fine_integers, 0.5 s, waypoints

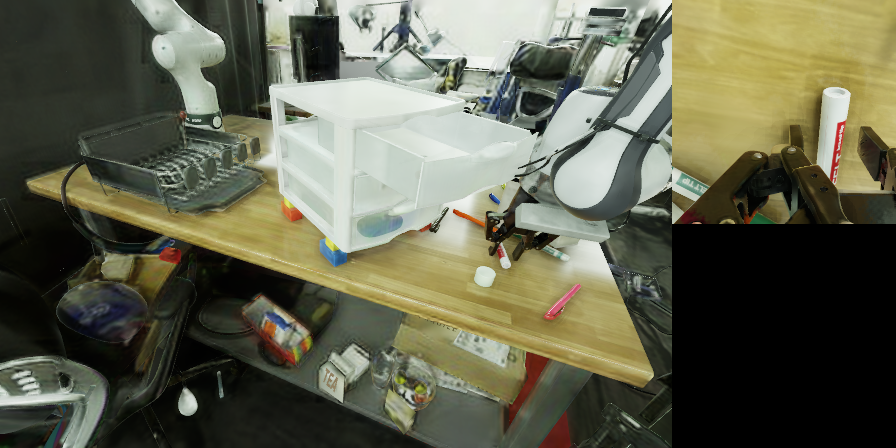R 508 -51 18, 18 -2 -98, 61 78 9, 41. Camera 177 527 438, 75 -39 -54, -45 -89 2
50785,-5080,1752,9770,28001,577,4098

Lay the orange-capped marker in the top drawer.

51368,-5168,1278,9606,27802,662,31
